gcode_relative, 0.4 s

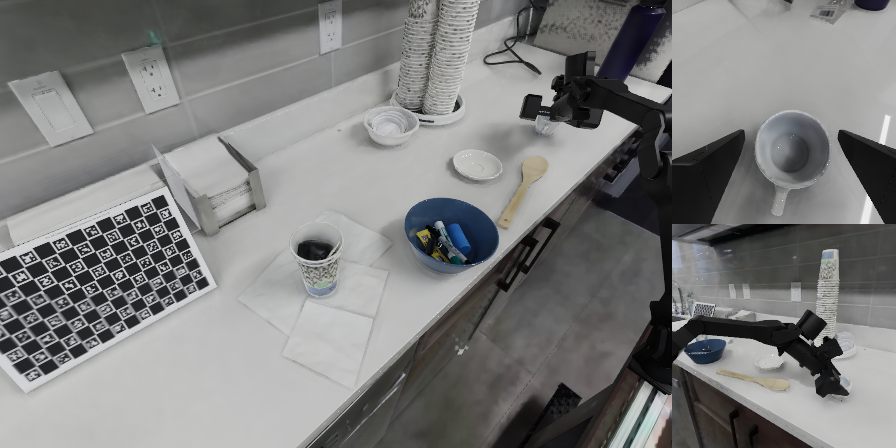R 476 -454 46, 41 -64 -65, -85 -53 -1, 85. Camera 177 588 563, 52 -45 -73, -65 -76 0

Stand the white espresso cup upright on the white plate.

G91 G1 X0.3 Y0.5 Z-2.0 A0.0 B0.1 C0.0 S50.6
